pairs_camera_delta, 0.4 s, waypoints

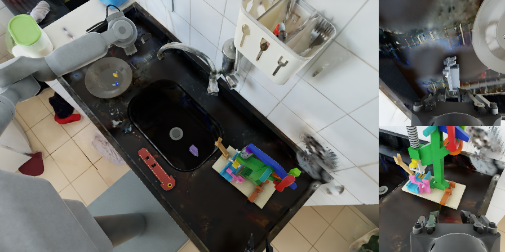R 210 340 682, 21 -40 89, 95 28 -10, 44. L -286 -385 1019, -20 -24 95, -89 45 -7, 25. Camera 1080, 0 -34 -94

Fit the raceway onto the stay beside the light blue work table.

R: rotation rx=+0.1 ry=+0.0 rz=+0.0 grip=+1 | L: position x=-14 y=-17 z=+27 rotation rx=-1.6 ry=-5.9 rz=-3.5 grip=+1
